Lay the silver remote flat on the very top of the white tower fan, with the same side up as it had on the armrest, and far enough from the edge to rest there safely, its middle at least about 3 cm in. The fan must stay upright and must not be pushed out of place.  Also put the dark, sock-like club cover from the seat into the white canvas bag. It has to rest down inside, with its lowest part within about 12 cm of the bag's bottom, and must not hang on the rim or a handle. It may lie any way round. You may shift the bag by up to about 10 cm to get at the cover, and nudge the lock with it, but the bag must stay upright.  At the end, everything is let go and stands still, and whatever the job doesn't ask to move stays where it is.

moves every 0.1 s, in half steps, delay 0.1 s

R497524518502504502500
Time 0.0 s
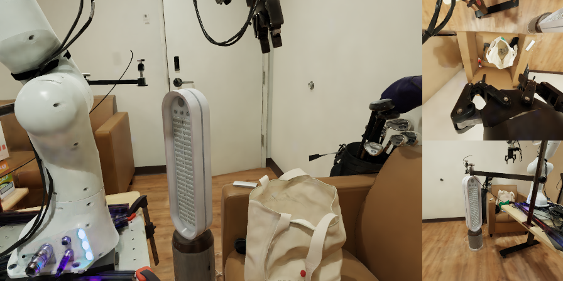C517 R540500439520597489489513599088e417437396

R496548536502508504500
R496546536502508502500
R497556546504508502495
R497562550506510502495
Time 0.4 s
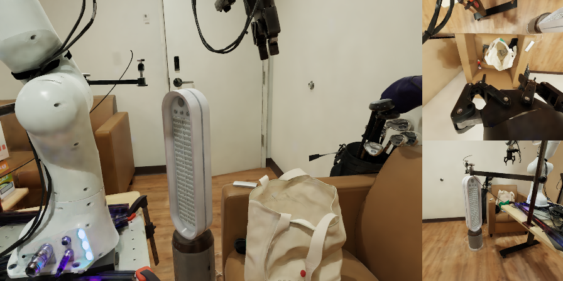C517 R539506443518598488492513599087e420437397

R497570556506512504500
R497554544506510504500
R499556546506510504500
R497560550508512504500
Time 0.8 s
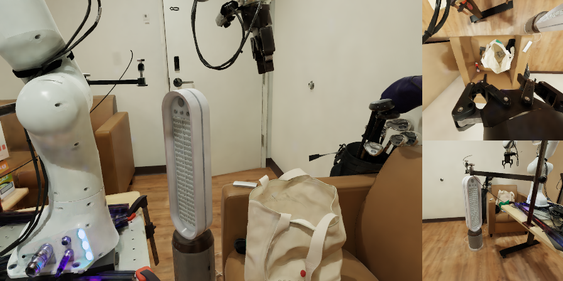C517 R539515449516598489495512599083e423437398

R495568558508514504500
R497554546506510502500
R497556548506512504494
R497560550506512504494
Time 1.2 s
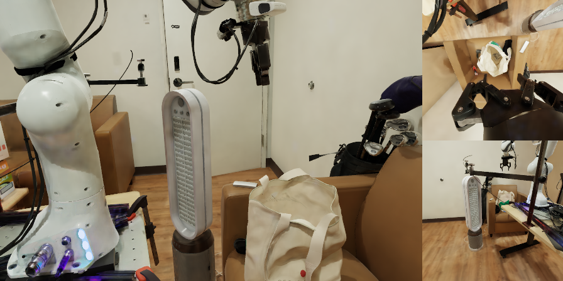C517 R538525456514599490501510600081e428437401

R495568558506514504500
R497554546506510504500
R497556548506510504500
R497560550506512504500
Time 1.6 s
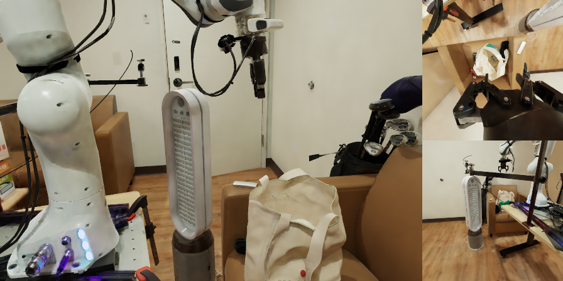C517 R537533462511599491505508600076e433437403

R495568558506514504500
R497552546506512502500
R499556548506512502495
R501560550506512502495
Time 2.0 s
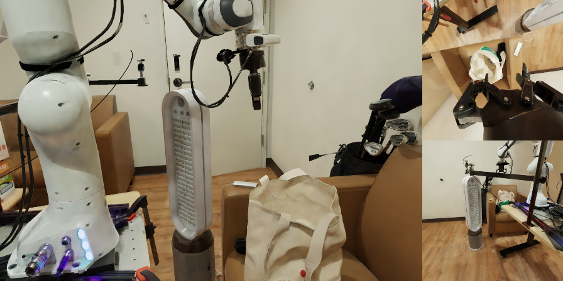C517 R536543470509599493511506599075e440439406

R499568556506512504500
R501552544504510502500
R503556546502510502500
R505556552502512502500
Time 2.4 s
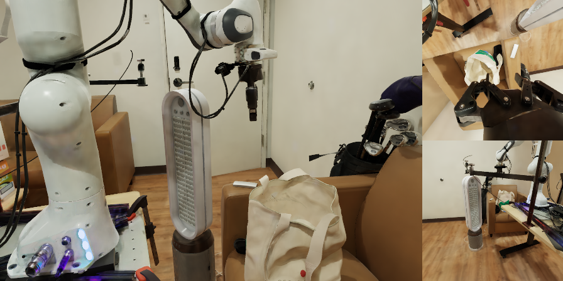C517 R534553476506600495516504599071e446440409

R508564560504512502500
R511548549502508502500
R511554549502508502494
R513558551502510502494
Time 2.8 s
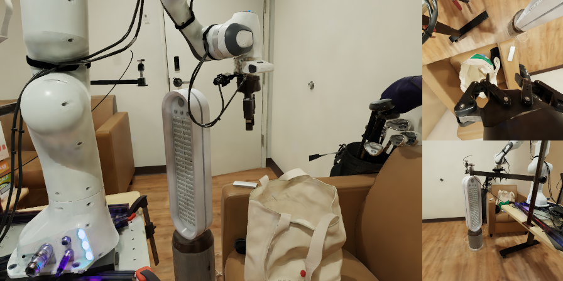C517 R532561482504600496521503598071e451443412

R511568557504512502500
R513552547502508500500
R513558547502508500500
R513564547502508500500
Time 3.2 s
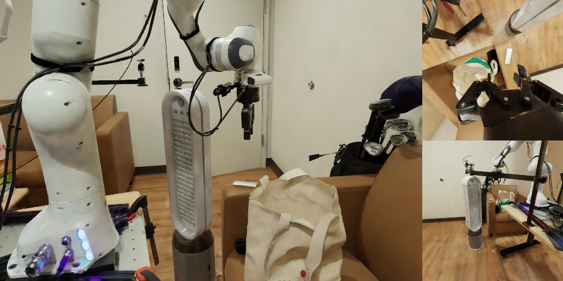C517 R532571489501600498526502597065e459447416

R511574551502510500500
R512558541502508500500
R514564539502506500500
R516568539502506500500
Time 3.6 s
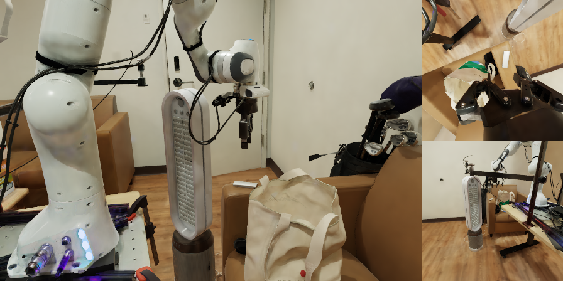C517 R531580494500600499529501596065e465451420

R517578543500506498500
R516560535
R516566533500504498500
R518566531
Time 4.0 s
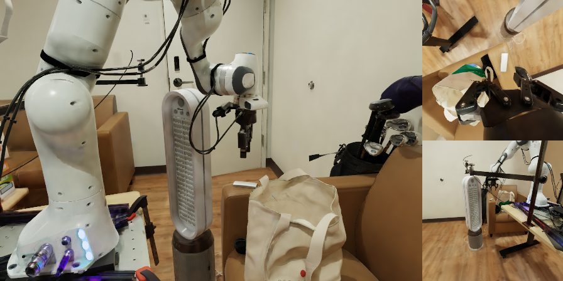C517 R530591499499600500531501595065e471457425

R518568529
R518564527500504498500
R517544521
R517536519
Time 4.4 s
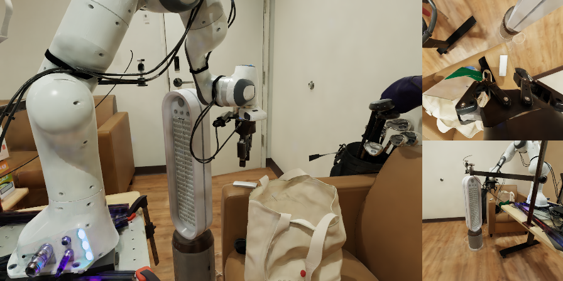C517 R530599501498600500532501595065e474462428

R519530515
R519528513
R517526513
R517524513
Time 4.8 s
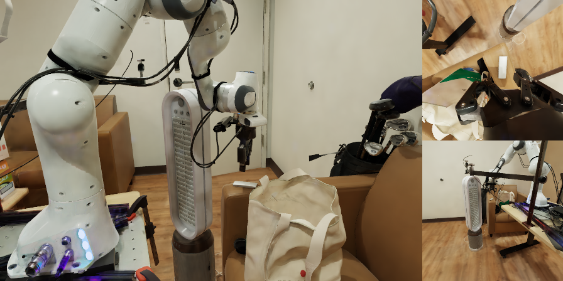C517 R530605502497600500533501594065e477465430

R515522511
R515520511
R515520511
R517516509
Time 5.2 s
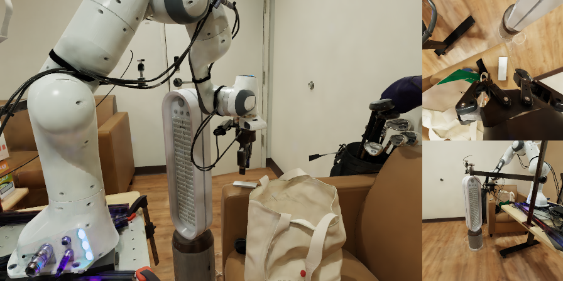C517 R530607503497600500533501594065e478467431

R517510509
R516506507
R516502507
R516502507
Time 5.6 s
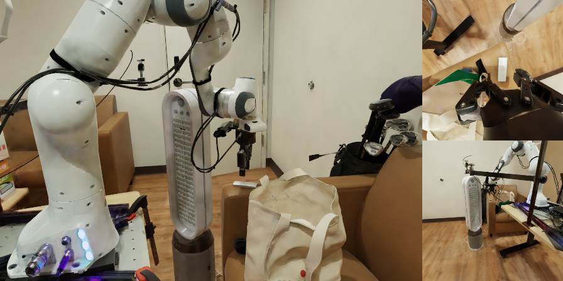C517 R530609503497600500533501594065e478468432

R514502505
R512502505
R508502504
R504502502
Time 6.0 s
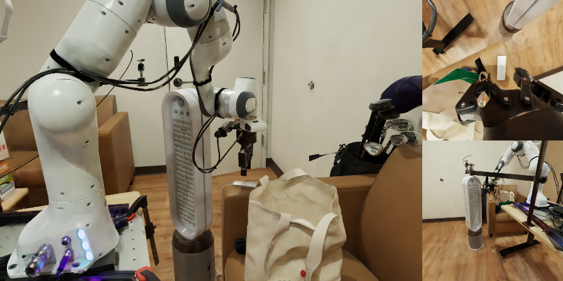C517 R532609504499600500533500594065e478469432

hold
hold
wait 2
R496518504504500498500
R492536506506500498500
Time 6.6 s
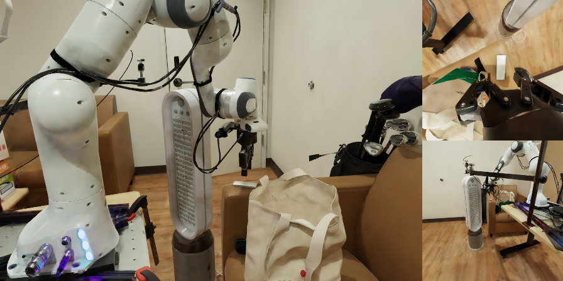C517 R532609504500600500533500594065e479469433

R488548507506500498500
R488538501
R490534499
R494526498
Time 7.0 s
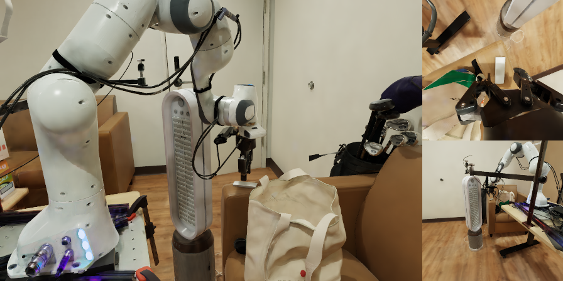C517 R531615506501600503533497594065e480472434

R496522498502500500500
R496520498
R498520498
R498520498
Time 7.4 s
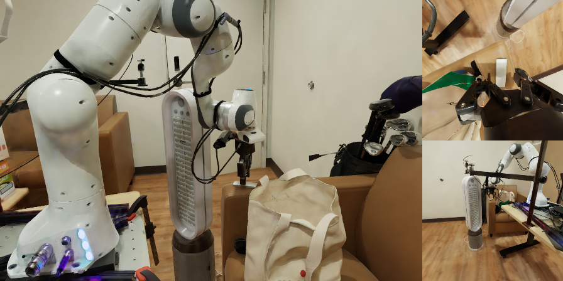C517 R531619506501600504533496594065e481474435

R498520500
R500518502
R500512502
R502506502
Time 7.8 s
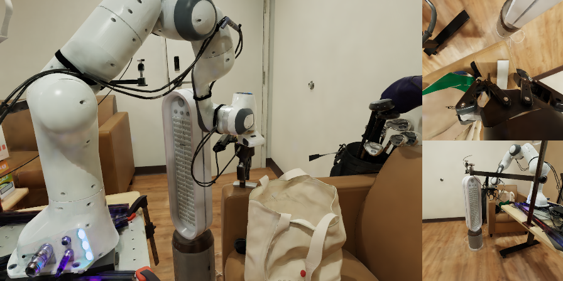C517 R530621506501600504533496594065e482476436

hold
hold
hold
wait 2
R500500500502500500460
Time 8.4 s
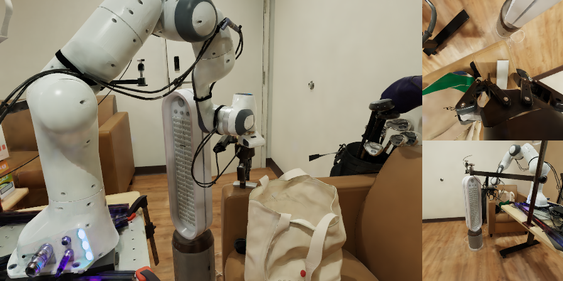C517 R531622506501600504533496594065e482476436

R500500500502500500460
R498500500500500500460
R498500498500500500460
R498500498500500500460
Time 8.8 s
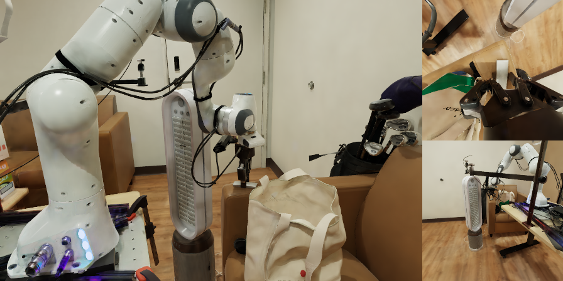C517 R531622506501600504533496594040e482476436

R498500498500500500465
R498500498500500500471
R498500498500500500471
R498500498500500500471
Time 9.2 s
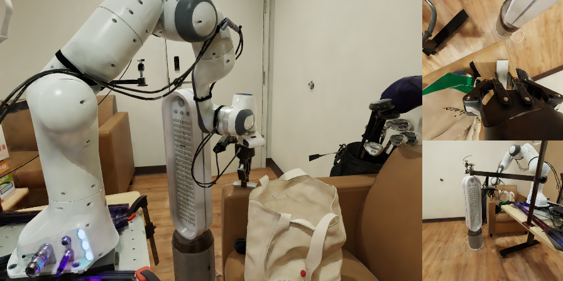C517 R531622506501600504533496594030e482476436

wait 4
R498470498
R498438498
R492392502500494500490
R484350505500488500490
R467330510496474502490
R455326511494462504490
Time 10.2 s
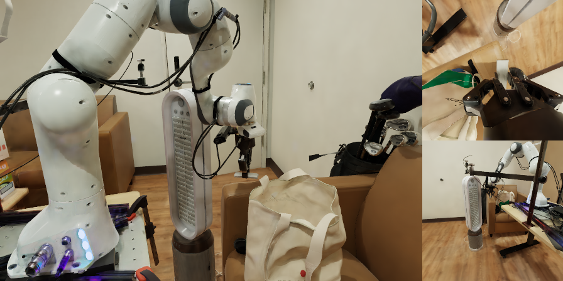C517 R532607510504600506529493596030e478469433

R443342513494452506490
R439362518494446506490
R439380518494444506490
R439390520494444506490
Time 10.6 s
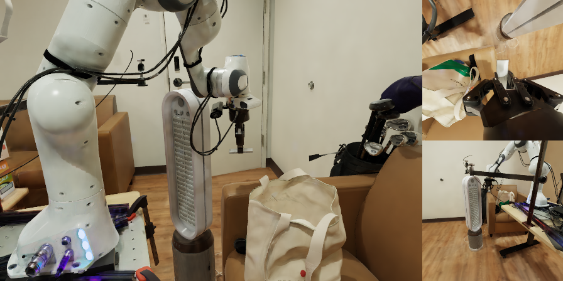C517 R526586516504600505504495600030e470459428

R441392520494444506490
R445390523494444506490
R449388525494442506490
R452386529494442506490
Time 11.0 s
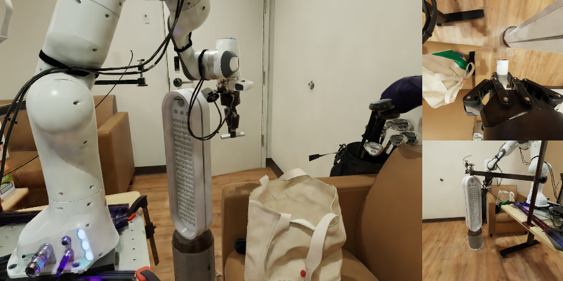C517 R519572521503600504476497597030e464454426

R452386531496442506490
R452386533496442508490
R452386533496442508490
R452384533494442508490
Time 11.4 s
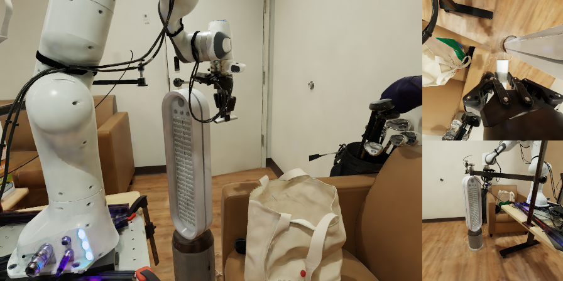C517 R513558527503600503450499587030e460451425

R452384535496442508490
R450382537496442508490
R446384539496440508490
R441386544496440508490
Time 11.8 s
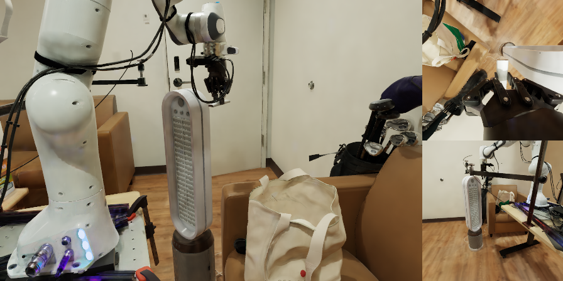C517 R508544533503600502431501572030e457449425

R429394556496440508490
R420402567494440508490
R418426573494446508490
R422450577496454508490
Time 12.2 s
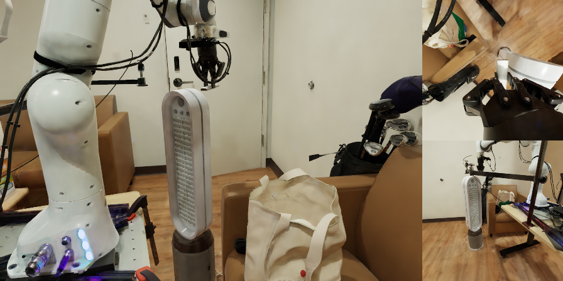C517 R496528542503600502412502548030e455450428

R430470576496458506490
R451482557496468508490
R453490557494472508490
R451492559494474506490
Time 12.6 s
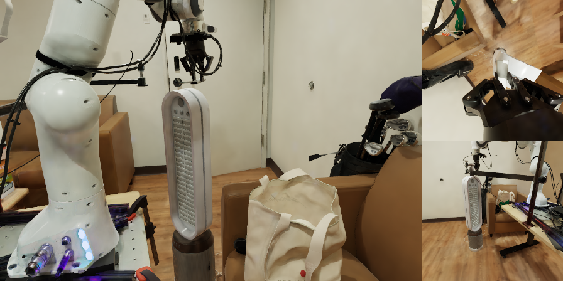C517 R488526551503600502406502535030e455453433

R448492561496474506490
R447494557496476506490
R464492540496482506490
R472490532496484506490
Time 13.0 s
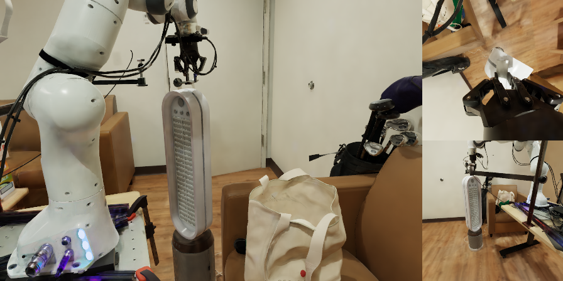C517 R480527559503600501403502526030e456458439

R477488525496486506490
R479488523496486506490
R479488521496486506490
R479488519496486506490
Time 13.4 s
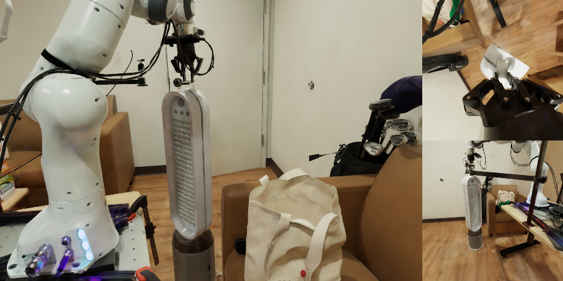C517 R477528563502600501403502522030e456461443

R481488517496488506490
R483490515496488504490
R483490513496488504490
R485488511496488504490
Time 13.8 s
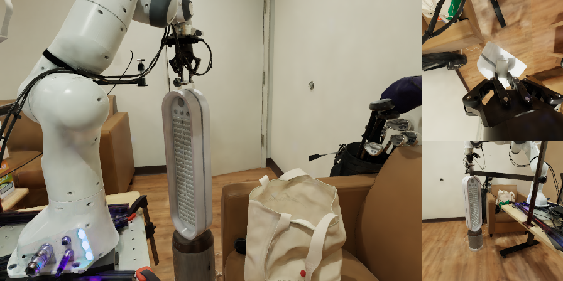C517 R475528566502600501402501519030e456463446

R488488507496490504490
R494486502496492504490
R496486500496492504490
R498486498496492504490
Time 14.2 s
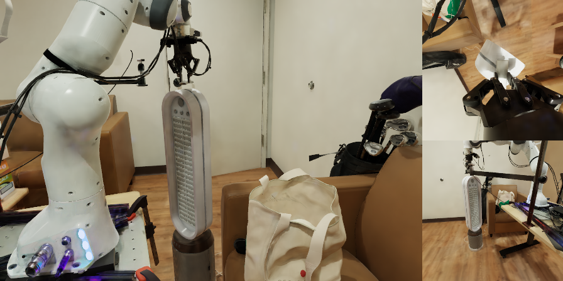C517 R474528567502600501402501518030e456464447

R496486498496492504490
R496488498498494504490
R496492500
R496496500
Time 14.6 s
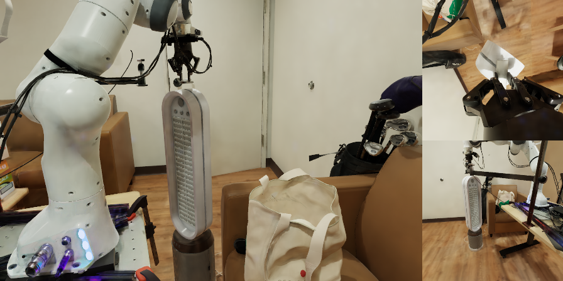C517 R474527567501600500401501515030e456465448

R494500500
R494500500
R496502500
R496500498
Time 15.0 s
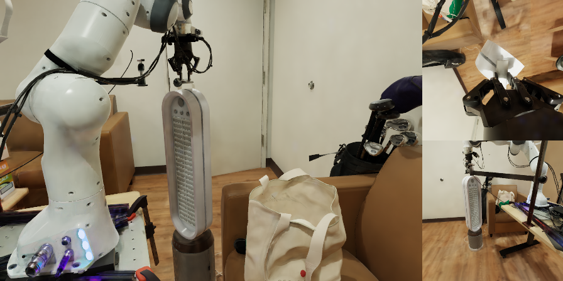C517 R474527567500600500401500515030e456465448

hold
hold
hold
hold
hold
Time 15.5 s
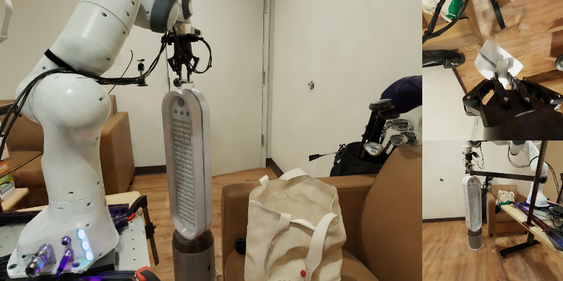C517 R473527567500600500401500515030e456465448

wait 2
R502510498
R500520500
R498528500
R498528500
R498530502
R498528506
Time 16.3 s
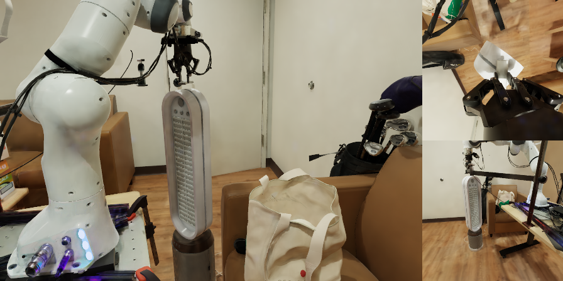C517 R472529567499600498401499515030e456465448

R498528506
R498530506
R500526506
R500520506
